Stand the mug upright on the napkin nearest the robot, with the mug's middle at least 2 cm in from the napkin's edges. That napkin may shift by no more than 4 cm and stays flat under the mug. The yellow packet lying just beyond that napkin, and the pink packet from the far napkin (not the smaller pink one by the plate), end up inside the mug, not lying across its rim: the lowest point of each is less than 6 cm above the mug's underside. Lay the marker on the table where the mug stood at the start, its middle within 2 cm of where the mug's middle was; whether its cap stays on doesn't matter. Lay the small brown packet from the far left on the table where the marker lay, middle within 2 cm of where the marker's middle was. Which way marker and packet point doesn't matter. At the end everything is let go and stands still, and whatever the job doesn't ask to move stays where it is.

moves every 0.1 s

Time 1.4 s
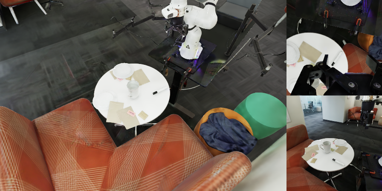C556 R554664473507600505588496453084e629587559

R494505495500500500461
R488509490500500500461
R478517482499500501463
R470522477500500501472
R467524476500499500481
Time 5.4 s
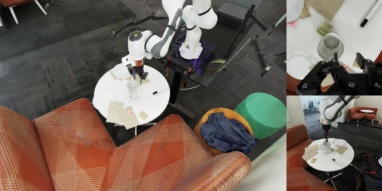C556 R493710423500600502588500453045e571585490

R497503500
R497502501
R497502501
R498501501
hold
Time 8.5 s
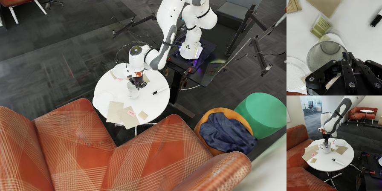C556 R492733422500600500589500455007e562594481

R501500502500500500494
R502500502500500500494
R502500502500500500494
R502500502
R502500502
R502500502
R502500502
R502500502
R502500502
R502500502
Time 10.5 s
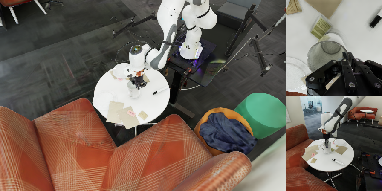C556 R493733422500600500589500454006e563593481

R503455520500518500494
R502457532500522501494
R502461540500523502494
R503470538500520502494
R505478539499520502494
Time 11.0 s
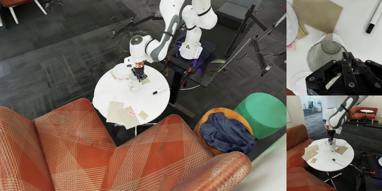C556 R495725436502600502575499434006e568586490

R504482539499520502494
R501483533499518503494
R499484534498519504494
R497484534498520504494
R496484531498519505494
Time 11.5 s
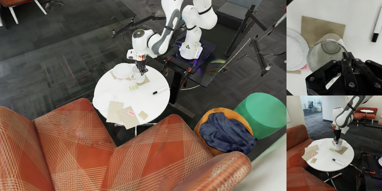C556 R499725452504600503559500419006e572582496

R495487528498517505494
R494490522498515505494
R492492517498513505494
R490493512498511505494
R488491506498509505494
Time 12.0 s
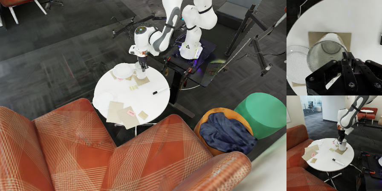C556 R502727461504600502547500411006e573580500

R487491501498507504494
R486492497498506504494
R485493495497506504494
R484495495497506504494
R483494494498505504494
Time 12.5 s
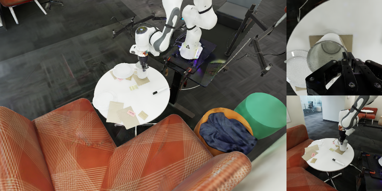C556 R503729464504600502542500409006e573580500

R482496494498504504494
R482497493498503504494
R482496492498503504494
R482495492498502504494
R482493492498502504494
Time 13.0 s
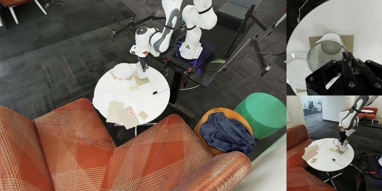C556 R503730464504600502541500409006e572580499

R482492491498502504494
R482492491498502504494
R482492491498502504494
R484492492499502503494
R488494494
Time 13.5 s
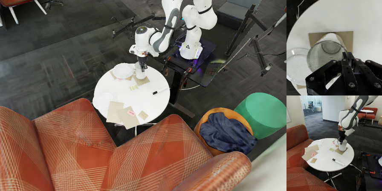C556 R500729463501600500540500408006e572580499

R492496497
R496499499
hold
R501502501
R502501500
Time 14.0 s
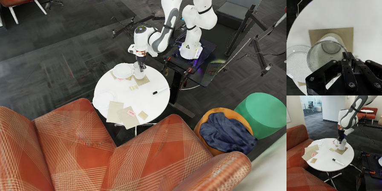C556 R498728462500600500538500408006e572580499

R502501500
hold
hold
hold
hold
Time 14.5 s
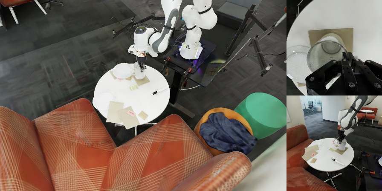C556 R499728462500600500538500408006e572581499

hold
R501503501
R500508501
R500510501
R500512500
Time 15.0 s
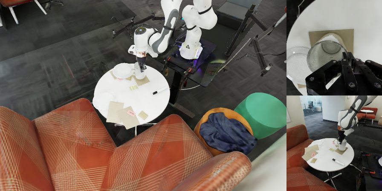C556 R499730463501600501538501408006e571581498

R499510499
R498508497
R497505496
R497504496498499502494
R497503496498499502539
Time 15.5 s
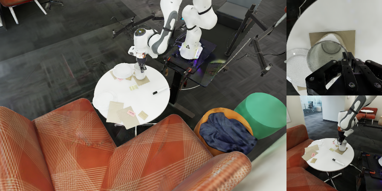C556 R499731463502600502539501408007e570582497

R498503496498499502539
R499503496498499502538
R501504499498499500529
R503504501499499500520
R503504503500500499512
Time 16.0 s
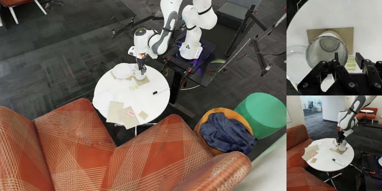C556 R498732461500600500539500408044e570582496

R503503504
R502502503
R502501502
hold
hold
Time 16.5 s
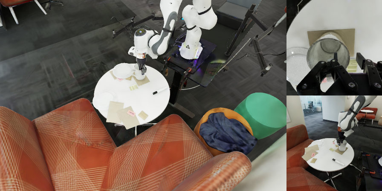C556 R499732462501600500539500408045e570582497

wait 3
R500489499
R500480499
R500470500
R501463501
R501454501503500496500
R499448500505501492500
